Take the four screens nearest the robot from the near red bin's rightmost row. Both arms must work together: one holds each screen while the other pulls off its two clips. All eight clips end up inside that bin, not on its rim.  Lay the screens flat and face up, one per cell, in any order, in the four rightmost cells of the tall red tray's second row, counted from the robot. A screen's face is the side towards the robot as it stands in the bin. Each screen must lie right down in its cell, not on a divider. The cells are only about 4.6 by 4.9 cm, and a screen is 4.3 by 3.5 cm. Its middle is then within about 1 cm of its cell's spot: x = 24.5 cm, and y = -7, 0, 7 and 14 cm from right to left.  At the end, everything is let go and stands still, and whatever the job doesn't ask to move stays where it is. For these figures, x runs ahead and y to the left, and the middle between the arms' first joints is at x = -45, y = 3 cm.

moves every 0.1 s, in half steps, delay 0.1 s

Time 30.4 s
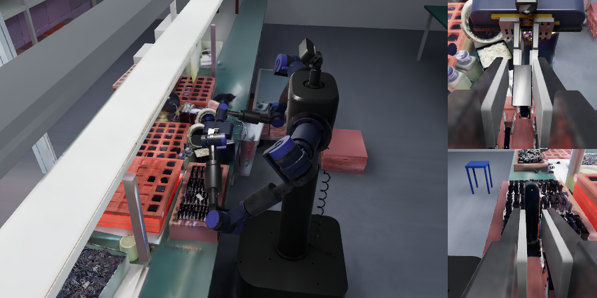C534 R485790673486526405401499514010e578797759 L485772667508553584599502489015e493772524

L497506476
L495518450
L492562441
L494596442500500498490
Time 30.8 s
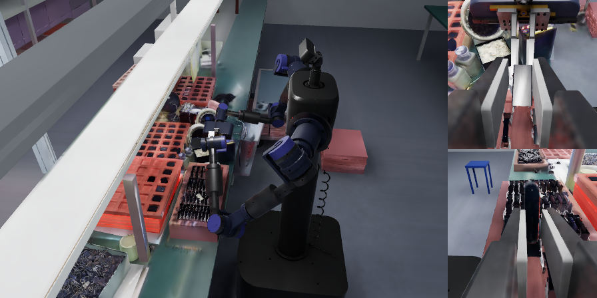C534 R485790673486526405401499514010e578797759 L484776660508552585599504488015e497775518

R500500500498502488491 L500620472499502494490e561542461
R500500500497506478491 L502630502e558542496
R500500500493514448491 L507608521499502496490
R500500500489522419491 L508584529
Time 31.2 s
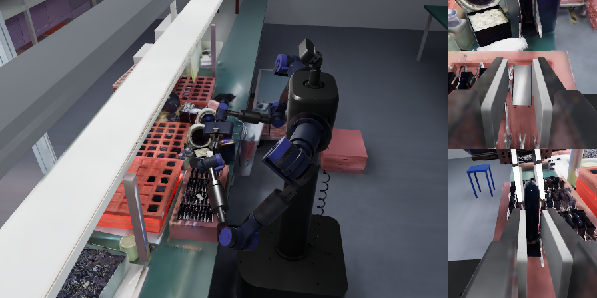C534 R486790673487527405403516518010e578797759 L483800656510553584599501487015e506781512

R500500500487526407491 L507558539
R500500500486526399491 L506542544
R500500500486526399491 L508534543
R500500500486528399491e501506466 L505530540
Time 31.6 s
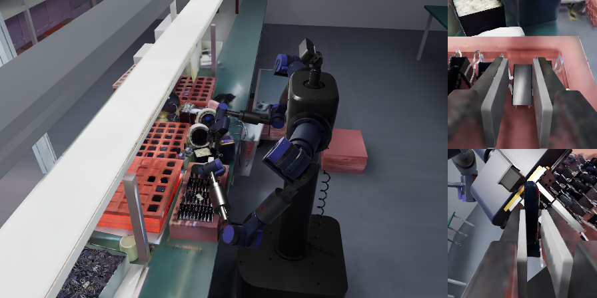C534 R486790673488527405456585530010e578797755 L485814665511553584599500487015e509784518

R500500500486528399491e503506461 L503518526
R500498498486528399491 L502510514e510508517
R500498498486528399491 L501504506500500500514e510506511
R500498500484528399491 L500498502500500498507
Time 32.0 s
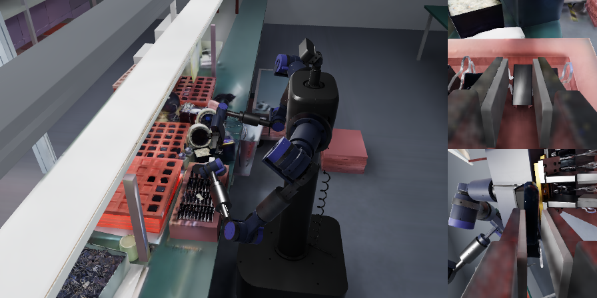C534 R485791673488527404529593522010e578798750 L485816669511553584599500487019e510785523

R500500500484528399491 L500498500
R500500500486528399491 L500496498
R500500500487526403491e495502460 L496472470
R500500498488524409491e494500456 L491448445
